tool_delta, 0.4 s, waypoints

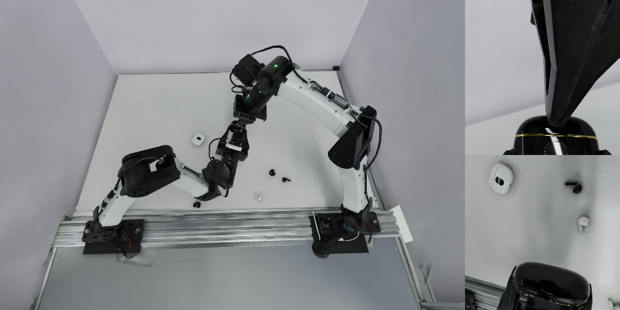R 15 648 490, -37 93 5, 93 38 -2, 0. L 3 692 482, 23 -17 96, 96 23 -19, 54. Camera 876, -1 87 49, 100 2 0

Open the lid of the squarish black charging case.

R506505513500499500500 L500500500500500500489
